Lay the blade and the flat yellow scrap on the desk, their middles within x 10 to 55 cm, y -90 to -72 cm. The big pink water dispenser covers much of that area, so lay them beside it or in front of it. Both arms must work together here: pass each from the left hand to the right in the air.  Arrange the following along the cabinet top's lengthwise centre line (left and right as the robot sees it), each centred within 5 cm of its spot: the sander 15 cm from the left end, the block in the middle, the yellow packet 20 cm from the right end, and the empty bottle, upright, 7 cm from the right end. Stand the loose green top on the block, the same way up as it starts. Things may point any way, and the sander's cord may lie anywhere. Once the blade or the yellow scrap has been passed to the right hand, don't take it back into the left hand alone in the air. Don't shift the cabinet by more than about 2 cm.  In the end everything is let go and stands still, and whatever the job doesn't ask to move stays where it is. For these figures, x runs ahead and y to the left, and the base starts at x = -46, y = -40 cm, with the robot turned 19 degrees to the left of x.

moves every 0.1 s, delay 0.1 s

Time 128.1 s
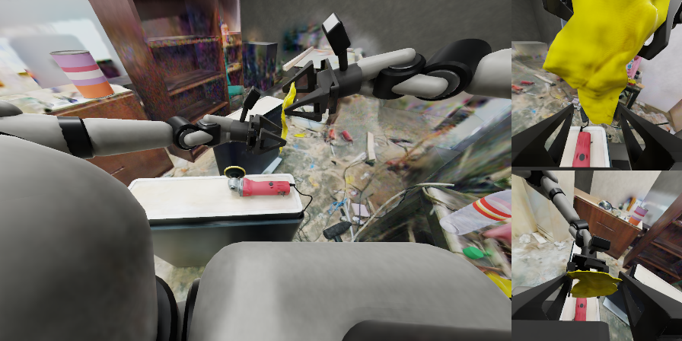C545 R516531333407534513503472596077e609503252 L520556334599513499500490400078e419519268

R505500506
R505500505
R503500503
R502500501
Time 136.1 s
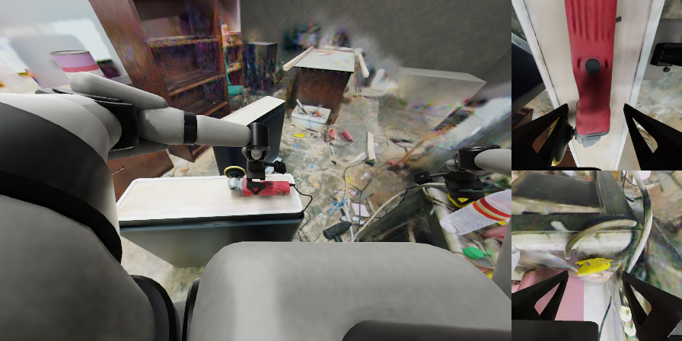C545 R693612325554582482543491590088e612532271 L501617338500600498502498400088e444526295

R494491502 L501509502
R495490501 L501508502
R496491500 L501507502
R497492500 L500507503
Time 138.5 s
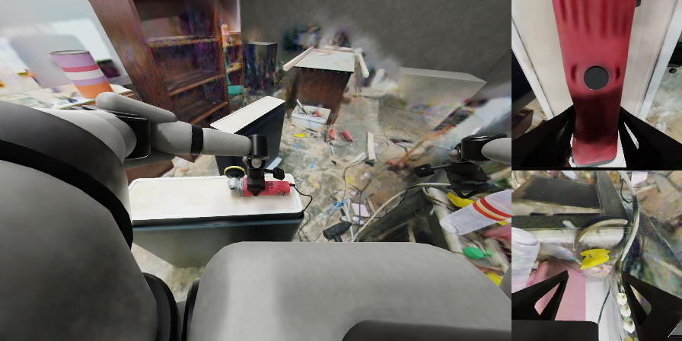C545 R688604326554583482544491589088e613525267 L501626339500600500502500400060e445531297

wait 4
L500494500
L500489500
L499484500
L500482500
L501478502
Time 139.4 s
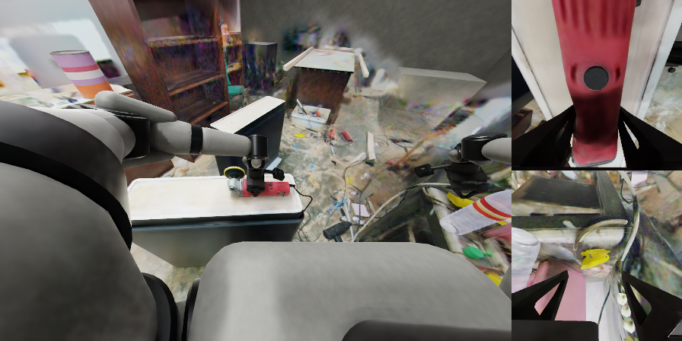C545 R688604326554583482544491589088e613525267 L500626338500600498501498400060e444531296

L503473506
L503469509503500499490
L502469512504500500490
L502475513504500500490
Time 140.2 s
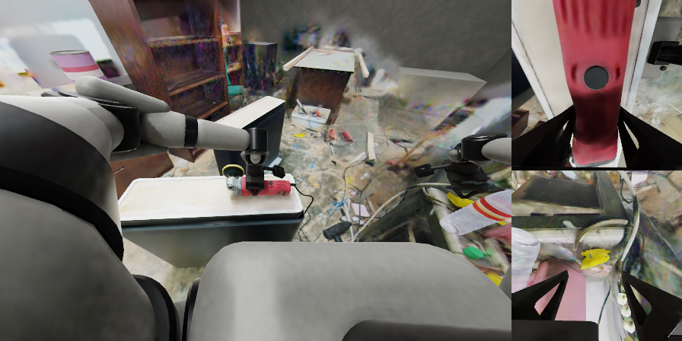C545 R688604326554583482544491589088e613525267 L500620336500600495501495400060e444526295

L504484511504500499490
L503486509503500499490
L500492506
L500497502
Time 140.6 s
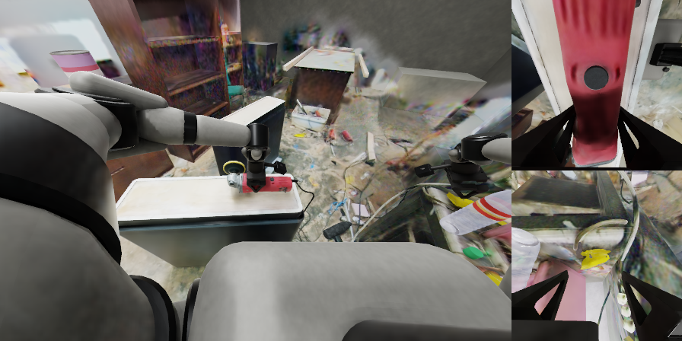C545 R688604326554583482544491589088e613525267 L501617338501600498501498400060e444525295

hold
hold
hold
hold
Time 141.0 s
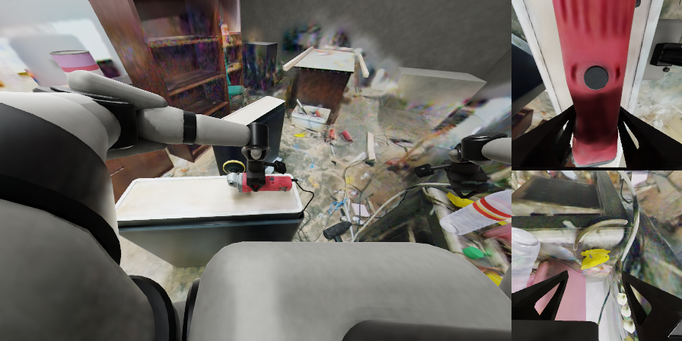C545 R688604326553583482544491589088e613525267 L501617338501600498501498400060e444525295

hold
hold
R489495503 L489498500500498500490
R477492505 L477498499500497500490
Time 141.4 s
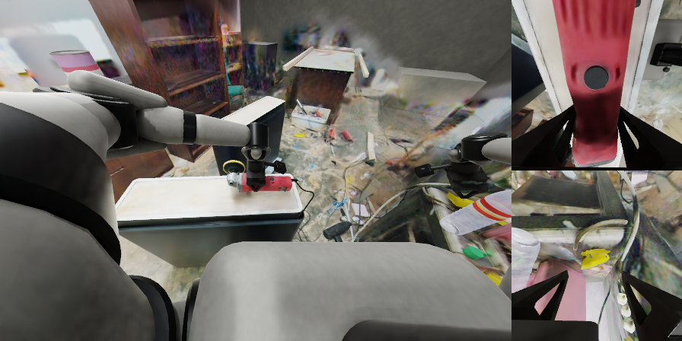C545 R687604326554582482544491589088e613524267 L500616338501600498501498400060e443524294

R457485510 L457498498500494501490
R446479511 L445499497500492501490
R443479507503498505500 L440499496500491501490
R449481501504498508500 L441499497500492501490
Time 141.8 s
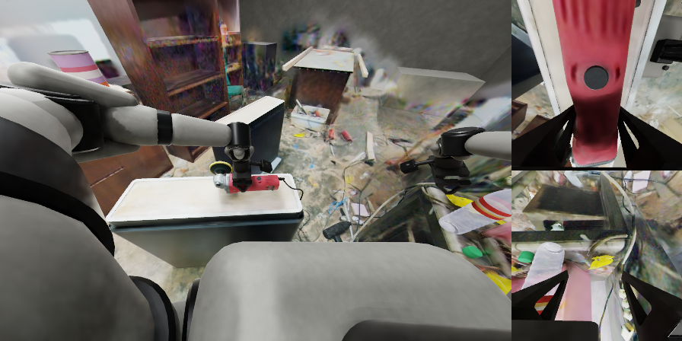C545 R669600329552583482543492590088e612518262 L485616337500600497509497400060e435521287

R460485483504499512500 L442498497501492501490
R465489474504498516500 L442497498501492501490
R471493464504495520500 L441497496500492501490
R476496460505493521500 L441497496500491501490e481496471
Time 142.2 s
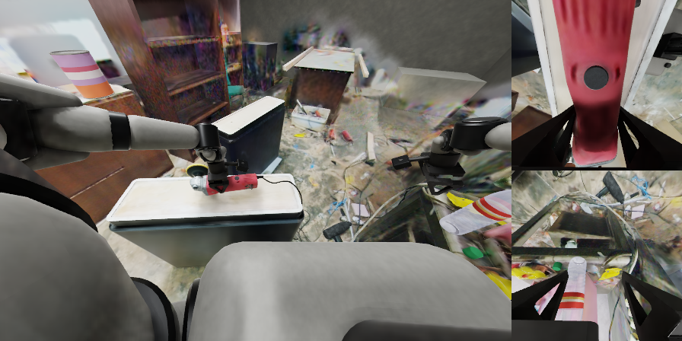C545 R650596322534593487541497591088e613510249 L465616336501600498518498402060e426518277

R481498456505489518496 L439498497500491501490e482497472
R483499454504486515500 L437499497501491501490
R485500454503481512500 L438501494499491501490
R488500453503478509500 L439500493499491501490
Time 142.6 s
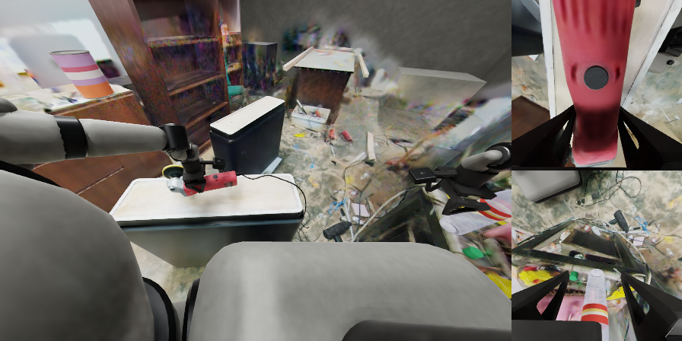C545 R640596304510599495524503597085e611506229 L444614335501600499527499404060e420516267

R491501450502477506500 L439500493500491501490
R491501448502477505500 L439499494500490501490
R492501445502478503500 L438499495500490501490
R492501441501479502500 L439498495500491501490
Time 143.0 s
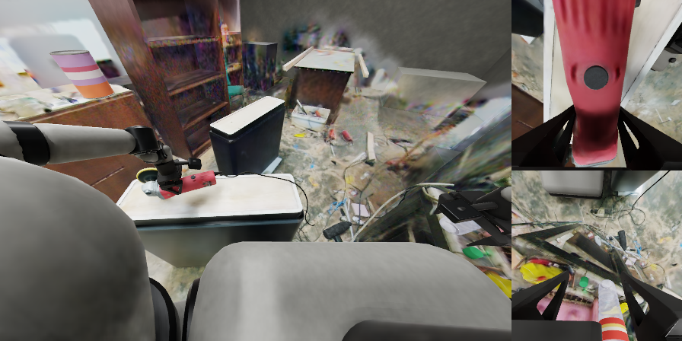C545 R635598283501600498491502600085e605504212 L423615333501600498537498407060e418515261

R492500437501481501500 L441499494500492501490
R493500435501482500500 L443500493500492501490
R492501434501482500500 L452505494500493501490
R492501434501482500500e468510461 L460508494500493500490
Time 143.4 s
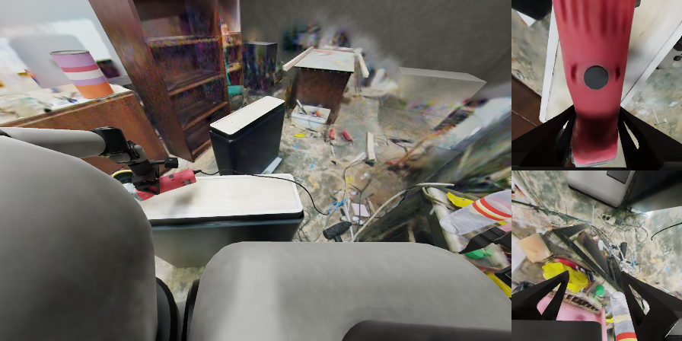C545 R631599258500600499463501593085e595506196 L402615332500600498545498411060e416516259

R495501439502484500500e470516465 L474513495500495500490e495511502
R498503442501486500500 L483516496500497500490e495511503
R506506454501489501500 L489517494
R514509463501493501500 L494518494
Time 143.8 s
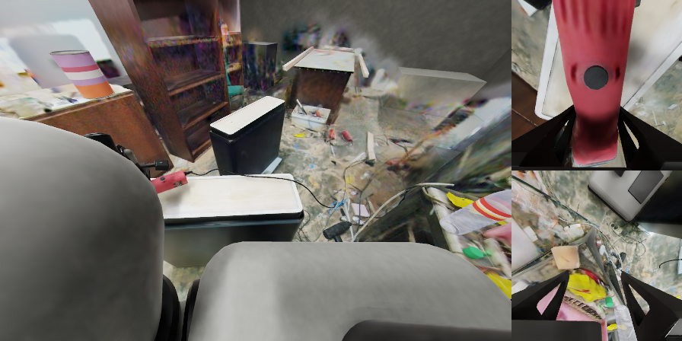C545 R629600234500600499442501582085e585514183 L395620332501600498549498413060e415520260

R523511476501496500500 L493512498
R527513484 L494509500
R529513489e516503510 L494507501
R529510494e518490515 L494506501
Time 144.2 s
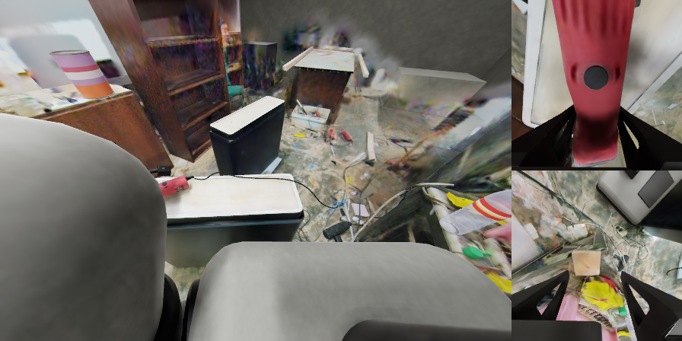C545 R638606223499600500439499579085e585525179 L394625331501600497549497413060e415522262

R518504495 L494503500
R507500497 L494502499
R501498502 L494502498
R501498501 L494502498
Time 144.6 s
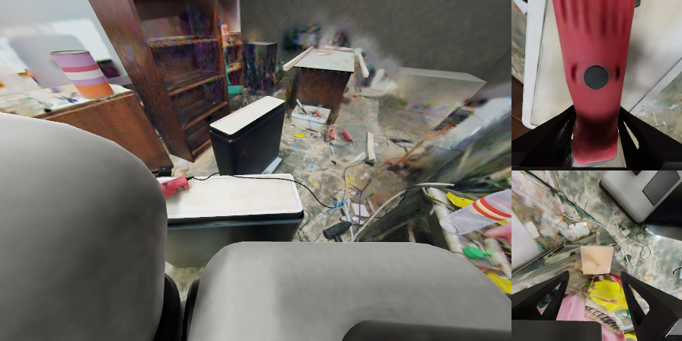C545 R643608221499600499439500579085e589523182 L394626331501600498549498413060e415523262

R501498501 L494502498
R501498501 L494502499
R501498501 L495502498
R501498501 L496502497
L497501497
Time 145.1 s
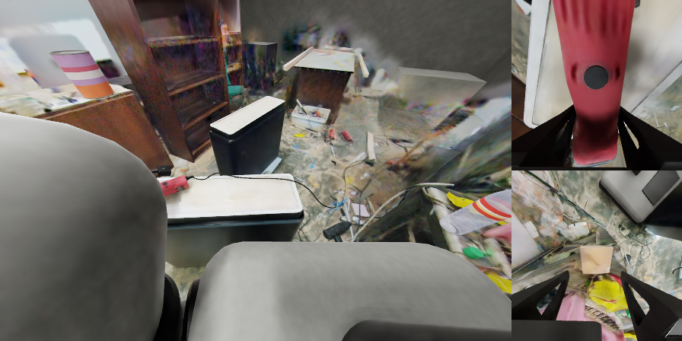C545 R643608221499600500439500579085e589523182 L394626332501600499549499413060e415523262

L497501497
L497501497
L497501497
L498501497
L498501497
L498501498
L498501498
L498501498
L498501497
L498501497
L498501497499499500529
L498501497499499500529
L498501498499500500526
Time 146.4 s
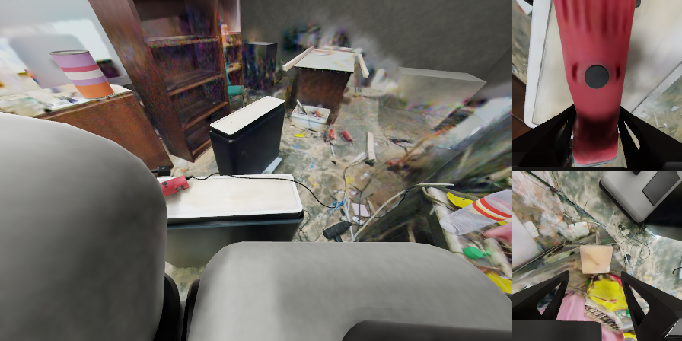C545 R643608221499600500438500579085e589523182 L394626332501600499550499413061e415523262

L507505495498501499506
L508505495497501498500
L506503496
L504502497
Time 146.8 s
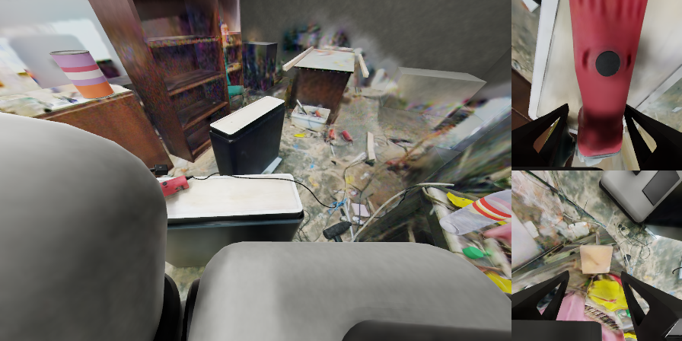C545 R643608221499600500438500579085e589523182 L391625332499600501551501414087e415523262

L503501498
L502501499
L502499500
L502497500
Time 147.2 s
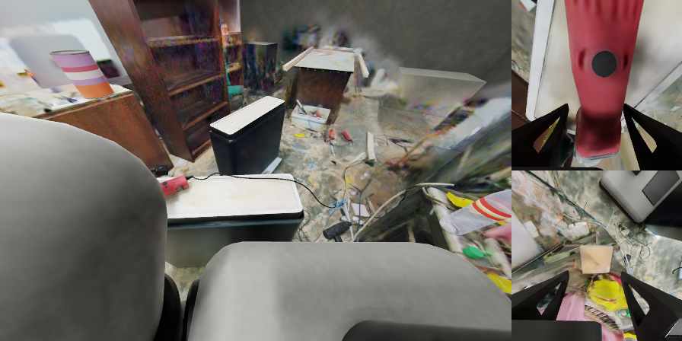C545 R643608221499600500438500579085e589523182 L391625332500600500551500414087e415523262

L500484499
L500472499
L497456501
L493449500
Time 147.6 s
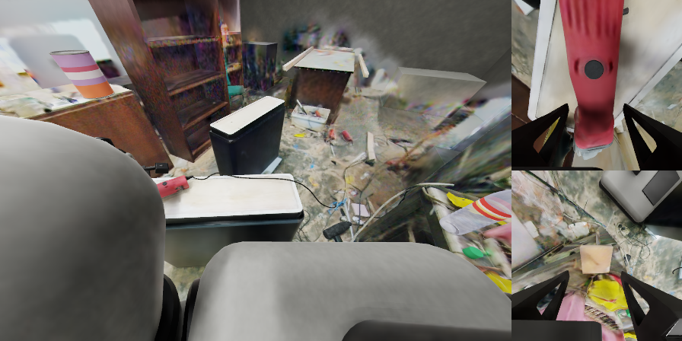C545 R643608221499600500438500579085e589523182 L394619331502600498549498413087e415520260

L494448499
L494450498
L495457498
L495463499
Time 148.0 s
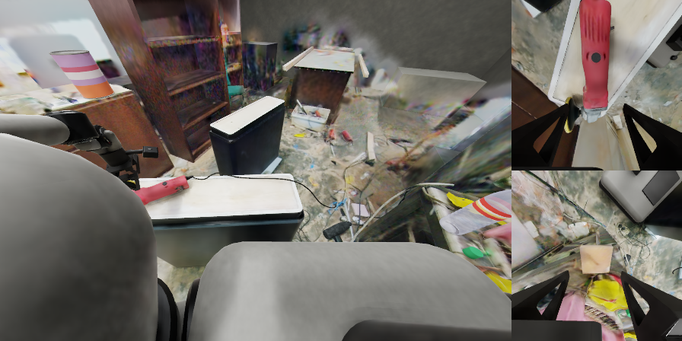C545 R643608221499600500438500579085e589523183 L393601331501600498550498413087e416513254

L497479499
L497490501
L498497500
L498497500
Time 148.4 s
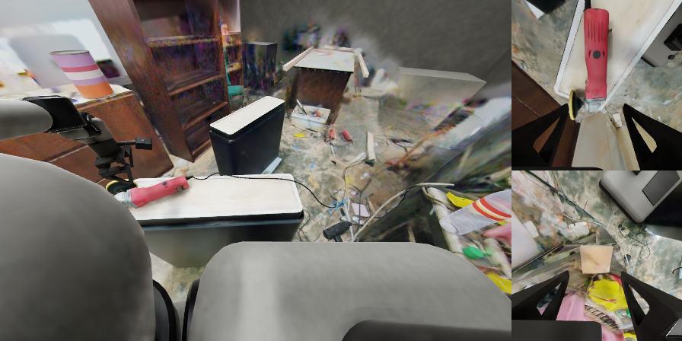C545 R643608221499600500438500579085e589523183 L392594331501600499550499413087e416510251

L498497500
L498497500
L498498500
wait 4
R500511500
R501519501
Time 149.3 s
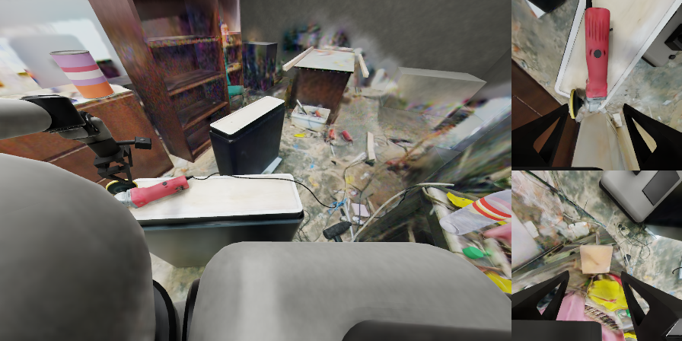C545 R643608221499600500438500579085e589523183 L392594331500600499550499413087e416510251

R500519500
R503513501e504496505
R502512501e505495506
R500512498
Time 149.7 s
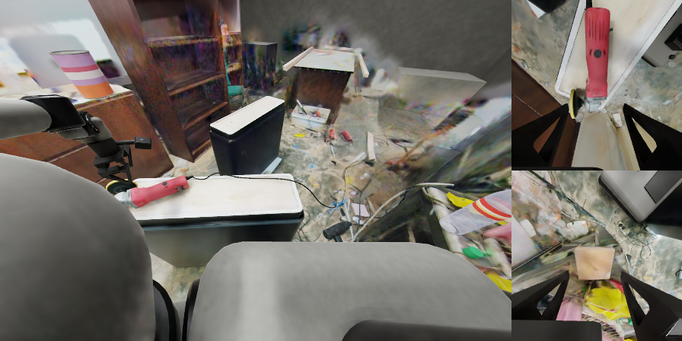C545 R644615223500600501438499579085e591525184 L392594331500600499550499413087e416510251

R499509498499500500500
R500507500
R500507501
R500507500
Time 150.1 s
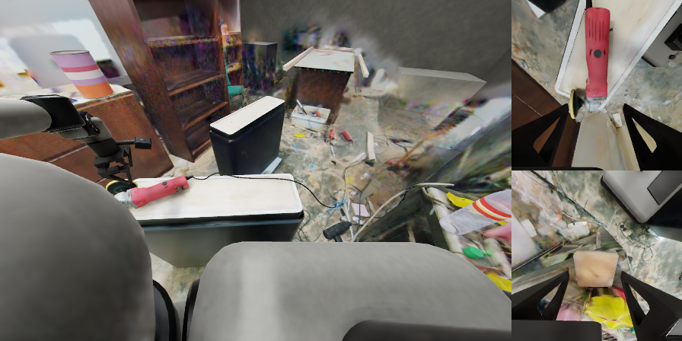C545 R644619222500600499437501578085e592525185 L392594331500600499550499413087e416510251

R500507500
R501506501
R500505500
R500503500
